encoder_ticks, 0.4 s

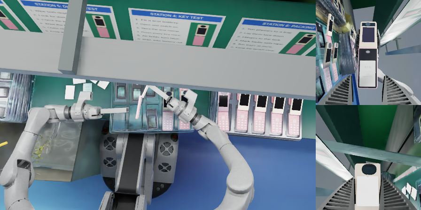R joints -9 -56 -124 -79 149 -14 60, 604 -76 209, 51 85 11, 19 1 -98, 51. L joints 57 46 36 -71 -91 63 -55, 483 33 187, 13 -99 4, -17 2 99, 62. Camera 346 -137 1328, 15 2 -99, 9 -100 0
1950,1407,635,1146,3744,1884,2730,51,2698,2577,2453,1246,1007,2769,1419,62

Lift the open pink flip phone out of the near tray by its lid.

1942,1411,639,1159,3747,1874,2744,43,2677,2570,2466,1260,1021,2772,1410,62
